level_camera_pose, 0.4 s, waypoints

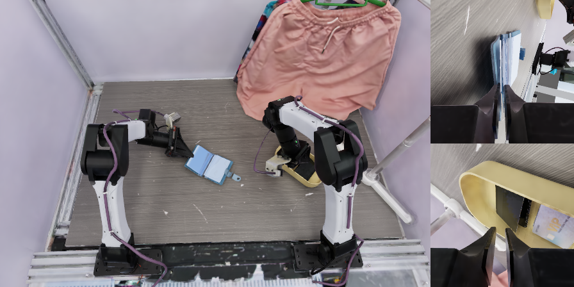R 297 835 404, 42 83 -37, -61 56 56, 14. L -105 870 451, 93 38 1, 38 -92 -14, 5. Camera 904, -1 87 49, 100 1 0
R574709351542583463439556556014 L474718363593538501538408486005

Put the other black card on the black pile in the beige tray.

R572699352535588467434548558014 L474718363592538502538408486000
